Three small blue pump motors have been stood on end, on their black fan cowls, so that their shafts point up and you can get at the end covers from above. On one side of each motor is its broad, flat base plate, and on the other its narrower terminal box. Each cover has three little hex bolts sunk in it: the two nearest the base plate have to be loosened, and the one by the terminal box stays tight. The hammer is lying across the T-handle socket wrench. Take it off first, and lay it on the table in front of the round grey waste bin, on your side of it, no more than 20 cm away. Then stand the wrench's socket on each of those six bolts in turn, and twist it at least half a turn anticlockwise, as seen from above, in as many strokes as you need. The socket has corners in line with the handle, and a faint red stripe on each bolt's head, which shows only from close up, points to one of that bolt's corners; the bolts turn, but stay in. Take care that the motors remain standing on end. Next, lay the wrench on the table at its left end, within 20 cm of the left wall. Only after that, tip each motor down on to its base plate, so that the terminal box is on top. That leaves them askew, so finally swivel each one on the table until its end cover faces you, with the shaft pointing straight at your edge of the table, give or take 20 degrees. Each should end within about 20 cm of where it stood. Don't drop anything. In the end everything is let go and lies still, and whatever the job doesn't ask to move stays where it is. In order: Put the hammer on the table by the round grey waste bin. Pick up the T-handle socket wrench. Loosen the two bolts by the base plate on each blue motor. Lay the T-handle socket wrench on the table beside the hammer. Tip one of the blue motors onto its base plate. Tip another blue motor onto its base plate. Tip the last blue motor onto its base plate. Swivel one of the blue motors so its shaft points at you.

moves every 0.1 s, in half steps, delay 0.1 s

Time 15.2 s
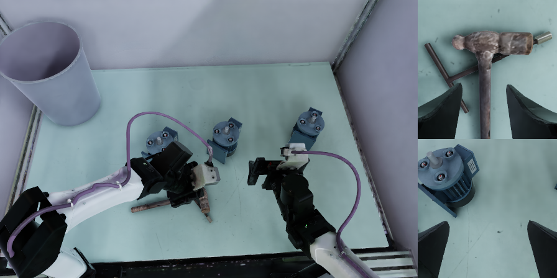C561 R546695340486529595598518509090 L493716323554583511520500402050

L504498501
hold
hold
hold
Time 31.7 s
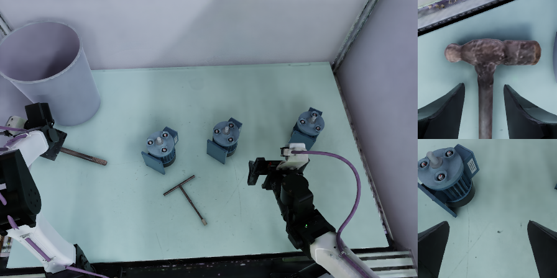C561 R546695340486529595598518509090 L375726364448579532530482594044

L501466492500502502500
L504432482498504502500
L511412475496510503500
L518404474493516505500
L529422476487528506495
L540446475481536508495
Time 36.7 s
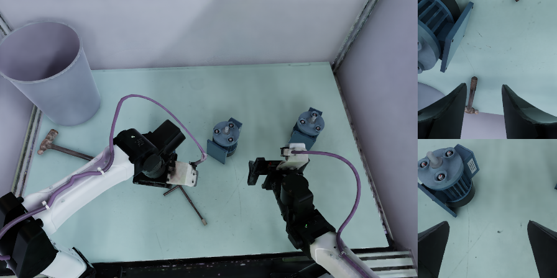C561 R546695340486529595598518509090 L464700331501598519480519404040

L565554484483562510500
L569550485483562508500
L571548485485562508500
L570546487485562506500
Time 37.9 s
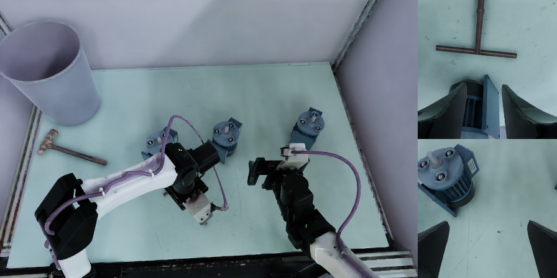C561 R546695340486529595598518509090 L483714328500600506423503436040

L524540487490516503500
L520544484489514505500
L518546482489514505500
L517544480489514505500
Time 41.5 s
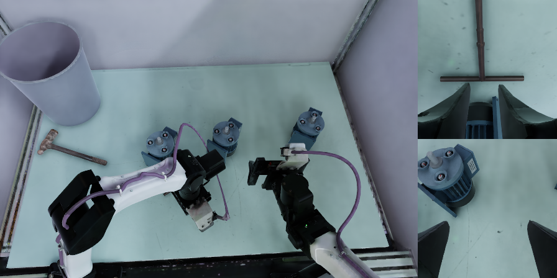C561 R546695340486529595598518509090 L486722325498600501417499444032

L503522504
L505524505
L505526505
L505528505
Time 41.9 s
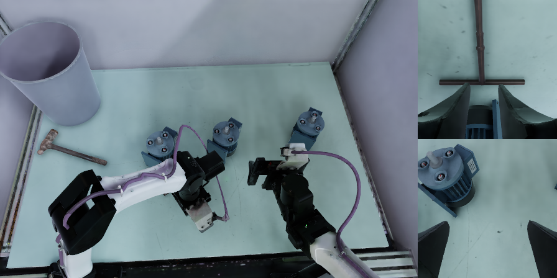C561 R546695340486529595598518509090 L487724325499600502417500444032

L502532502
L502534502
L502534502
L502536502
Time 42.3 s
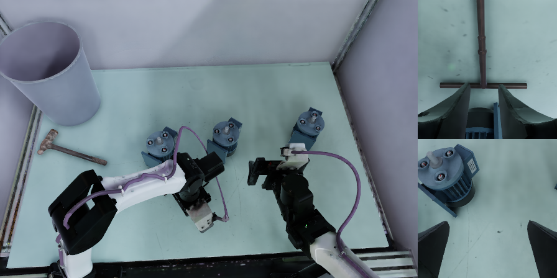C561 R546695340486529595598518509090 L487725325500600502417501444032

L502538502
L500540500
L500542500495500505500
L500544500495500505500
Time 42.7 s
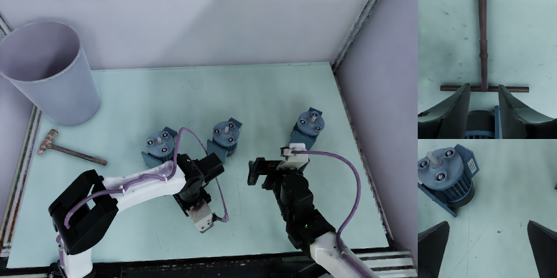C561 R546695340486529595598518509090 L487727326501600503417502444032

L500542500495500505500
L500542500
L498544500
L498542500
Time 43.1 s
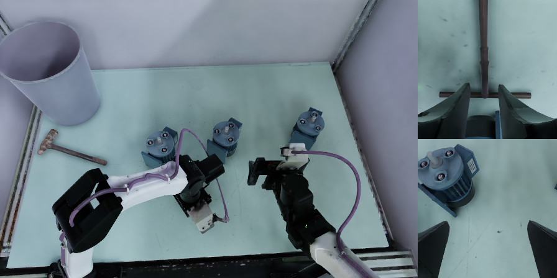C561 R546695340486529595598518509090 L487729326500600503417502444032

L498544500
L500544498
L498542498
L500500500500500500500
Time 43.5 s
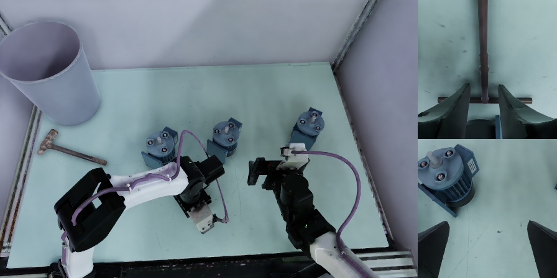C561 R546695340486529595598518509090 L487730326500600502417501444032

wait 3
L502502500500500500468
L502502500500500500468
L502502500500500500480
L502502502500500500494
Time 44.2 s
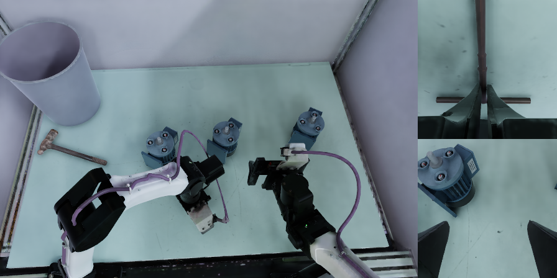C561 R546695340486529595598518509090 L487730326500600502417501444007

L500502500500500500494
L500502500500500500494
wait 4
L500472500500498500494
L500442498498494498494
L502430498498494498494
L506414499499486494494
L509408495497478490494
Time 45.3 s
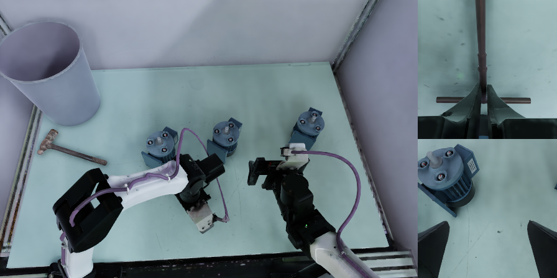C561 R546695340486529595598518509090 L487725326500600502418501443007

L504426486492466487494
L503442480488458486494
L501460476486452486494
L503468476484446484494
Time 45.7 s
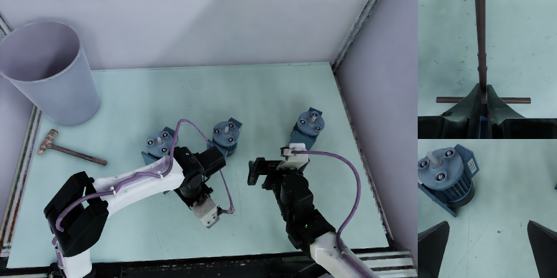C561 R546695340486529595598518509090 L488718324504600499428503431007

L509470477484444482494
L513468478483442480494
L515466478483442480494
L517468478481442479494
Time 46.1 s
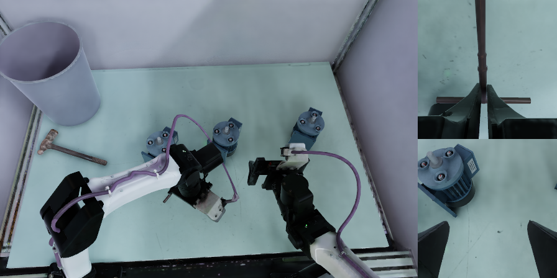C561 R546695340486529595598518509090 L488717321511599494447501415007

L521468477480442481494
L521468475478442481494
L523466475478442481494
L525464475477444479494
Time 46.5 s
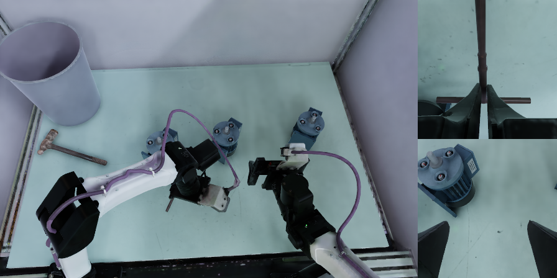C561 R546695340486529595598518509090 L488715317517598489470494405007

L527462477477444479494
L529462476475444479494
L531464476474444480494
L533464476472444480494
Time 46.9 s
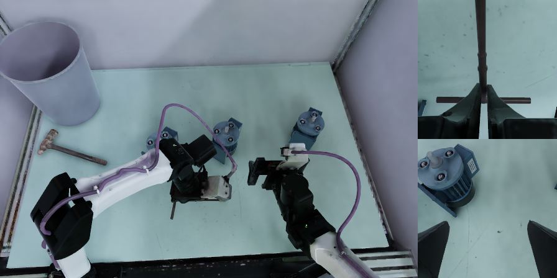C561 R546695340486529595598518509090 L490712314526595484495485401007

L533462476472446482494
L535460476470446482494
L535458476470446482494
L535456476468448482494
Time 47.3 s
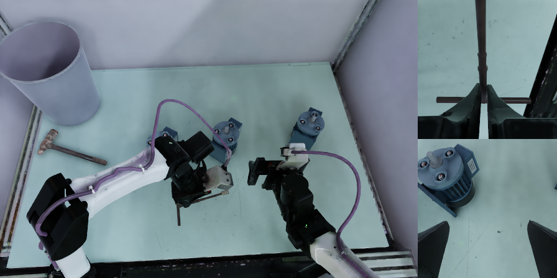C561 R546695340486529595598518509090 L492709311533592480519473405007

L535454478468448482494
L535454476466448481494
L535452476464450483494
L535452476462450483494
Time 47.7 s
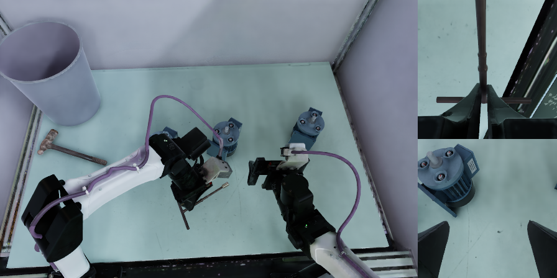C561 R546695340486529595598518509090 L495705308541588477539460417007

L537448479462452483494
L537446481462452483494
L537442483460454483494
L537440483460456485494
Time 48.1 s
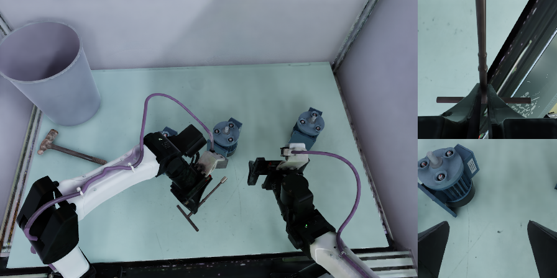C561 R546695340486529595598518509090 L498701306549583474555447436007

L534440484458456484494
L534438484456458484494
L534434484456458484494
L532432486456458484494
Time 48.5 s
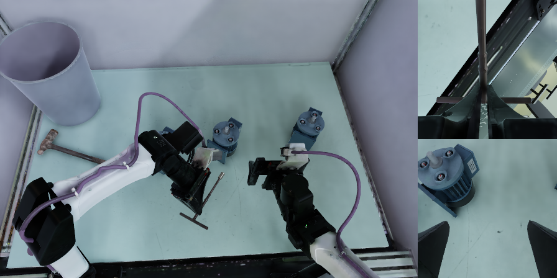C561 R546695340486529595598518509090 L501696304556577470565436459007

L532430486453460486494
L530428488453462486494
L530428490451464486494
L527426491451464486494
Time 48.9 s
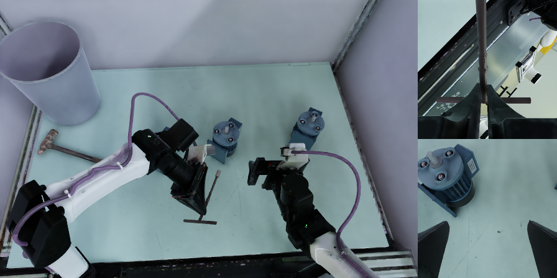C561 R546695340486529595598518509090 L503689302563570467570430486007

R485486478509488495470 L525424493449466485494
R469472458516474488470 L523422493449468487494
R458460438522462483477 L521422495447468487494
R453462427525458479500 L519422494447470487494
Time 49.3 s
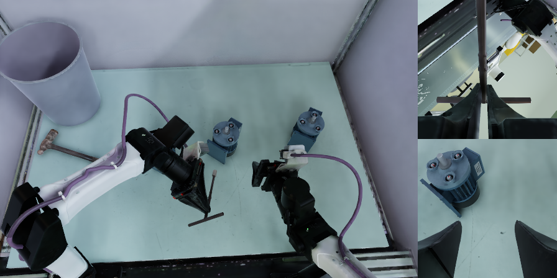C561 R543689337479521595597515518060 L505683302569563465570430514007

R453476425522456473500 L517420496447472487494
R452490423518456470500 L516418498447474489494
R453494425519456466500 L514418500445476489494
R453496425519456466500 L512418500443476488494
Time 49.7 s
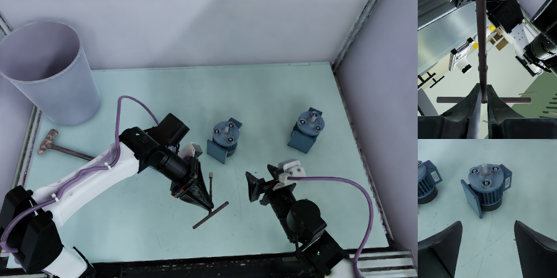C561 R535679326460508591592503540060 L507676302575555462567437540007

R453496425519456466500 L510416501443478488494
R453498427519456466500 L506416499445480489494
R451492427521456466500 L510424497447484489494
R451488429523456465500 L513432494451486490494
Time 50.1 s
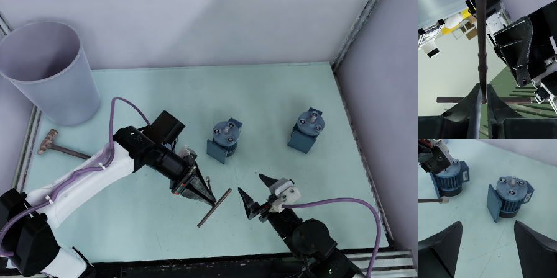C561 R528674315442502581580488558060 L508668302579546460560450562007

R453478431524458469500 L522444489457490490494
R457466440525462475500 L528452486465492489494
R470464456520472483500 L526458487475496489494
R469468472518476484500 L520462486485502488494
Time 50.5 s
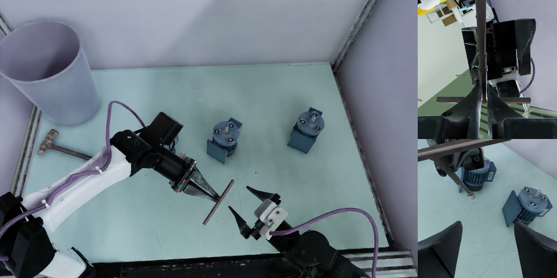C561 R521672305427502568565472571060 L510666302582540459555463575007

R468476480516480488500 L511462489492504487494
R466478485513482490500 L507466491496504485494
R465484491511484493500 L505466491498506486494
R470478498510488499500 L504468488500506486494
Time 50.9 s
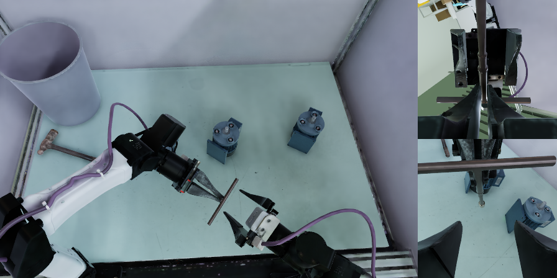C561 R517673303422506563557464574060 L511665302583538459554465577007

R473468505510492503500 L502472488500506488494
R475466505509492507500 L501478490501506490494
R475466507509494507500 L501486494501504494494
R477466507509494507500 L500496498
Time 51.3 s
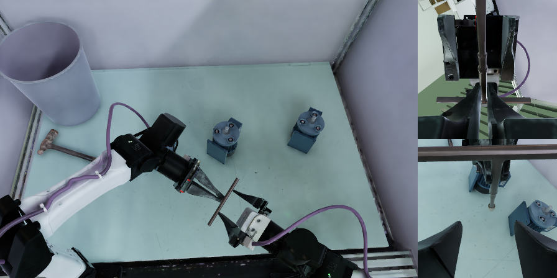C561 R514674304421507560554462575060 L512661301584533457554463576007

R481464506509494509500
R487464504507496509500
R492462503507496509500 L502502502
R496464503507498509500
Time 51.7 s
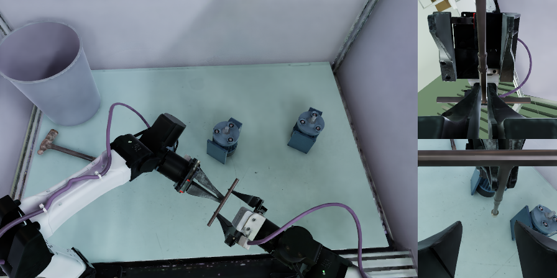C561 R512673304420507559553462576060 L512661301584533456554463576007

R496466503507498507500
R496466503507498507500
R496470501505498507500
R498480502503500504500
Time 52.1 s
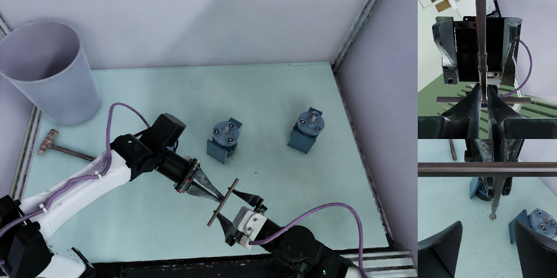C561 R512670304419503559553462575060 L512661301584533456554463576007

R498494500
hold
R500504500
R500504500 L500504502
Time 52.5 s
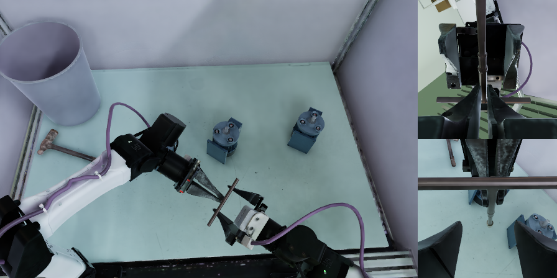C561 R512669304419502559554462575060 L512661301584533456554462575007

L500504502
L500506502
L500504502
L500504502
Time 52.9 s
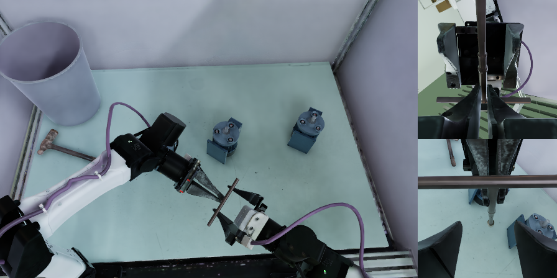C561 R512669304419502559554461575060 L512661301584533456554462575007

L502504502
L502504502
L501504504
L502504502
L502504502
L500504502
L500504502
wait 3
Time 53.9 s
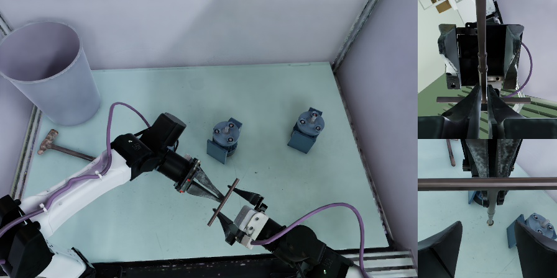C561 R512669304419502559554461575060 L512661301584533457554462575007

hold
R492512511500500500470
R487520522500500500470
R480526528502498502478
R480524530
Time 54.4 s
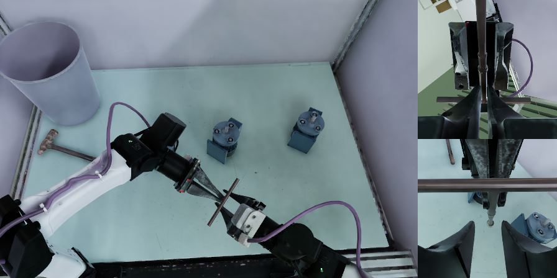C561 R510671307420504560554461574030 L512661301584533457554462575007

R481520520505496507500
R487516508505494505500
R489516505503494504500
R493512505503494504500
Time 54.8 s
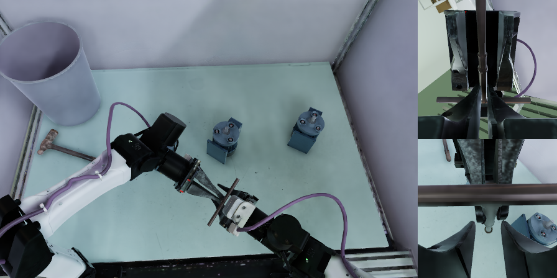C561 R508673311420504560555461574030 L512661301584533457554462575007

R493518507503496504500
R493526507
R493528507
R495524505
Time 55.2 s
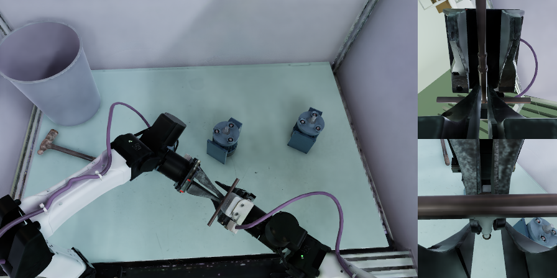C561 R506674313420502560555461574030 L512661301584533457554462575007

R498518502
R501518496
R503516494
R503520492
